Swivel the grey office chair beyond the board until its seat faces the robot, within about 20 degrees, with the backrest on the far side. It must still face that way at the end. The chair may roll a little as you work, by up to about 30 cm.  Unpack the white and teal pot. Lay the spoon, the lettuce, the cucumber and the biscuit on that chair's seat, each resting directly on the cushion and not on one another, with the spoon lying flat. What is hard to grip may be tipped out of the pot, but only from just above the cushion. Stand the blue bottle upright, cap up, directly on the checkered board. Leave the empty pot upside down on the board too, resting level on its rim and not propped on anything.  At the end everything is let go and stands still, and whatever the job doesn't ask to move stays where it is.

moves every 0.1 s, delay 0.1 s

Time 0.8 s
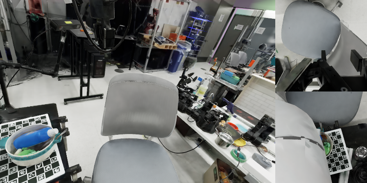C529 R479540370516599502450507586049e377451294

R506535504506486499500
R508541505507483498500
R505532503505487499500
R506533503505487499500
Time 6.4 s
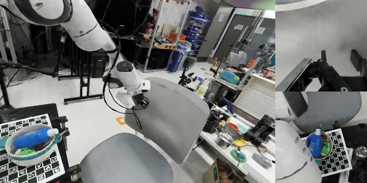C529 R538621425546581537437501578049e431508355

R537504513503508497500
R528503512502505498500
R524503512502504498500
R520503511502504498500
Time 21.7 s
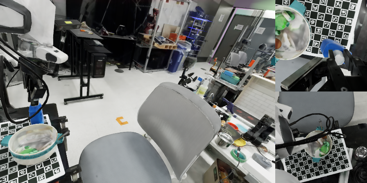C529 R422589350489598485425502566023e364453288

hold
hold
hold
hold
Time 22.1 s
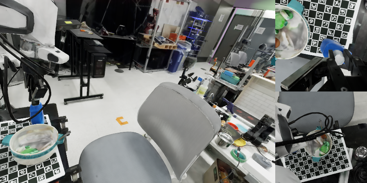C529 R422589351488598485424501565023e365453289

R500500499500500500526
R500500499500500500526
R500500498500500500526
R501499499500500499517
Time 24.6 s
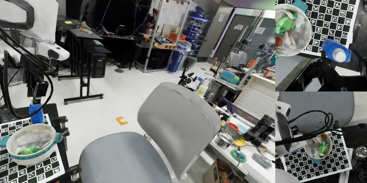C529 R424582351489598484425502566050e363453288

R545480485498508504500
R535492488498506505500
R536498489497506507500
R537501489496506508500
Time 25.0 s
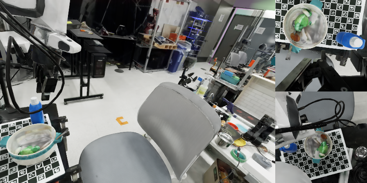C529 R434577346488598484430503571050e363454288

R543501488496507508500
R537502491497506508500
R539504491497506508500
R541506489497506508500
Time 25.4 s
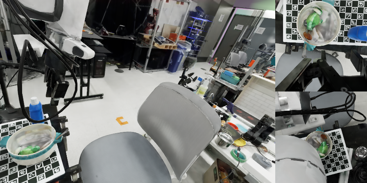C529 R445576341483597482435503576050e370452293

R543506488497507508500
R537506490498506507500
R529513491498504506500
R521518492499502505500
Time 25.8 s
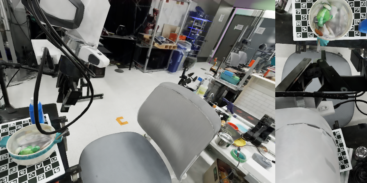C529 R456578336478596481441502581050e381451297

R515521493499500504500
R513521494500500503500
R514519496
R513517497
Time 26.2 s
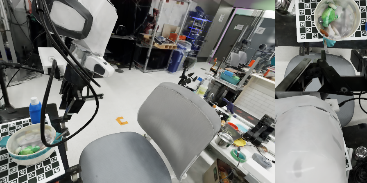C529 R458582333475595480442502581050e386451299

R513515498
R513515498
R512514498
R512515497501500501500
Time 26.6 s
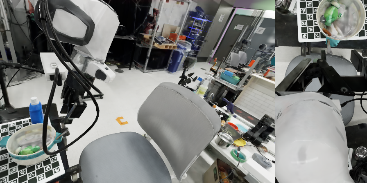C529 R459584332475595480442502581050e389451300

R511513498
R510511500
R509508501
R509507502
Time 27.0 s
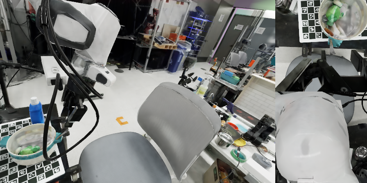C529 R460586331474595480442502582050e391451300

R508506502
R506504501
R503502501
hold
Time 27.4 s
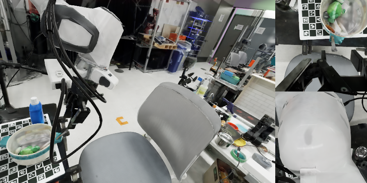C529 R462588331474595481442501581050e393452301

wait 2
R499499500
R498499500
R498499500
R498499500
R498499500
R498499500
R498499500
R496507498503500496487
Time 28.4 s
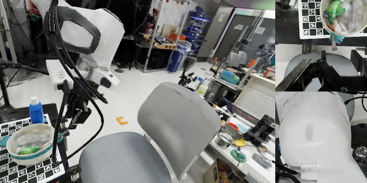C529 R462588332474595481442500581050e394452301

R495514496505500493487
R492519494506500491490
R491514494505500494500
R491512493505500494500
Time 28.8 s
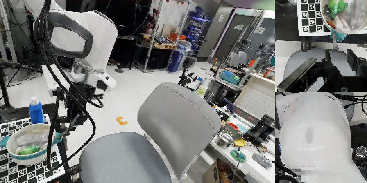C529 R462593331480597484441501581036e393452300

R494509495505501495500
R494509495505501495500
R494509495505501495500
R494509496505501495500
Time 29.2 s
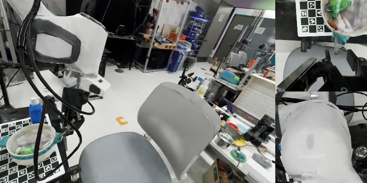C529 R461596330486598488441502581036e391451300

R494508496505501496500
R494507496505502496500
R495505497504502497500
R495502498503502498500
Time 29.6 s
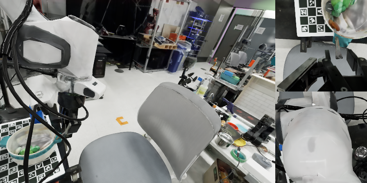C529 R460598330490599490441502580036e390451299

R496500499
R497499499
R498499499
R497499499
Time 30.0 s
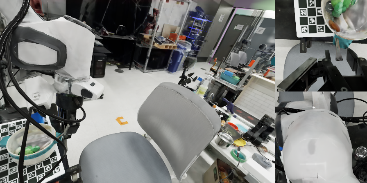C529 R460598330491599491441502581036e389451299

R498500499
R498500499
hold
hold
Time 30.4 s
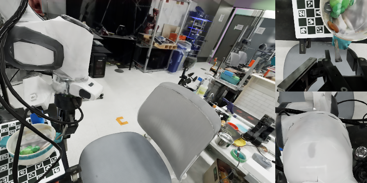C529 R459598329491599492442501581036e388451298

hold
R501500500500500501464
R501500500500500501464
R501500500500500501468
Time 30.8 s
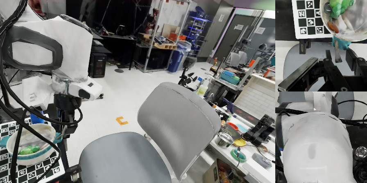C529 R459598329491599493442501581023e388451298

R501500500500500500478
R501500501500500500487
R500500501500500500488
R500500501500500500488
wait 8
R500493501
R501486501
R502471501500503502490
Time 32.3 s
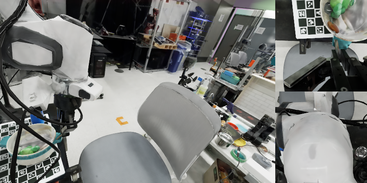C529 R459598329491599493442500582013e387451298

R502457502500506504490
R512449506500512507490
R522448510501518509490
R533464513500521511490
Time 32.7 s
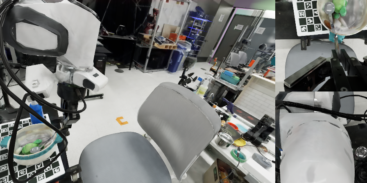C529 R461588331487599495448497585013e384451296

R540482514500522512490
R539498513499520512490
R542510514499520513490
R544515515499521514490
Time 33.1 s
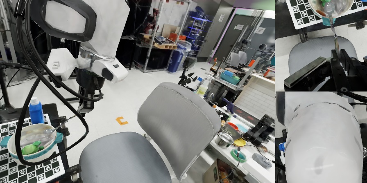C529 R473579336479598502467491594013e391452298

R540514513498519513490
R540519512498520514490
R540524512499522514490
R530521508499518512490
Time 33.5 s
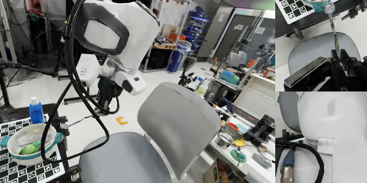C529 R482582340471595508484487598013e405454302

R527529505498519512490
R525535504498521513490
R519530503498517512490
R516536500499517512490
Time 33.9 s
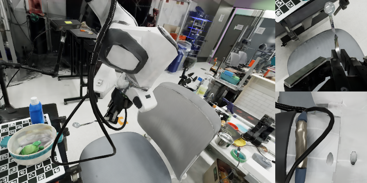C529 R490589342464592515503485599013e418460305

R513541498499518512490
R511541497499518512490
R510546496498518512490
R509549496498518512490
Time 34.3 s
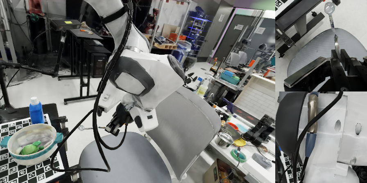C529 R493599342459588522520485597013e428466306

R509551496498518511490
R509553496499519511490
R510555495499520510490
R510554495498519510490
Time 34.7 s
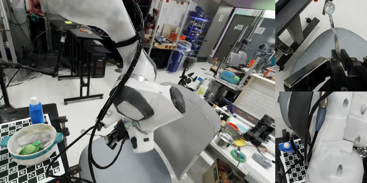C529 R495614341455583532539486591013e439475306

R510555494498519510490
R510556495498519510490
R510556495498519510490
R509557495498517510490
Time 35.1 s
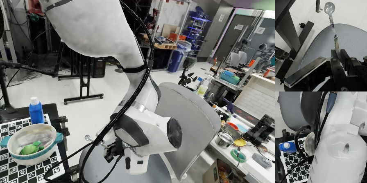C529 R497628340454579541556489582013e448485305

R508557496498516510490
R508558497498516509490
R507548498498513508490
R505549499498511507490
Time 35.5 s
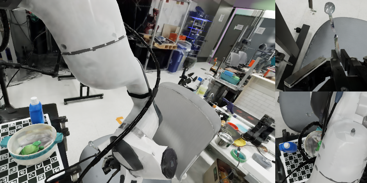C529 R498640339455576547566493575013e454494303

R504550500499509506490
R503554500499509506490
R502547500499508505490
R502549500498507505490
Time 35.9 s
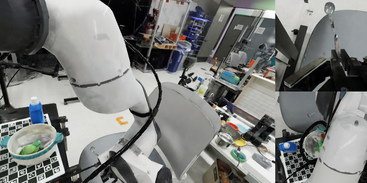C529 R499654338455574551572496569013e459506302

R501551501498506504490
R501554502499506504490
R500548502499505504490
R500545501499505503490
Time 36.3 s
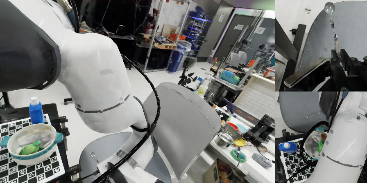C529 R498664338456573552574497567013e462515302

R501541500499504503490
R501536501499504503490
R501532501499504503490
R500528501499504503490
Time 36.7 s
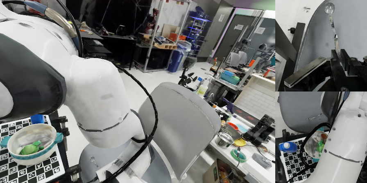C529 R499673338456572553575497566013e463524301

R499525501499504503490
R499522501498503503490
R499520501498503503490
R498520501498503503490
